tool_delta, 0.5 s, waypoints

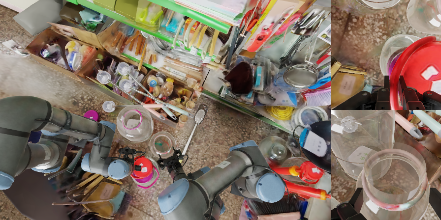R 5 1223 46, -33 66 67, 89 -1 45, 87. L -188 1129 -43, 0 100 0, 100 0 -6, 14. Camera 1509, 0 97 24, 100 0 0

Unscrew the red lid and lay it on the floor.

R680558523538476450501 L326601521500500500486
